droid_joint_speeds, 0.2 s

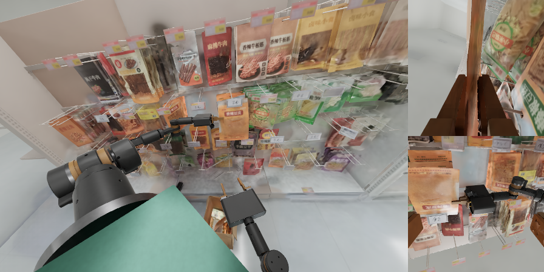R joints 111 -126 43 59 76 -9 -93, 378 270 799, 46 89 5, -89 46 -1, 72. L joints -96 -37 94 -88 29 -46 82, 600 515 931, 69 -72 -2, 67 65 -36, 5. Base. Head 49 43. Camera 126 40 1356, 45 64 -62, 73 -66 -16

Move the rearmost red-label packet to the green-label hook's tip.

[0.00, 0.00, 0.00, 0.00, 0.00, 0.00, 0.00, 0.00, -0.12, 0.03, 0.05, 0.12, -0.03, -0.08, -0.01, 0.98, 0.000, 0.000, 0.00, 0.00, 0.00]
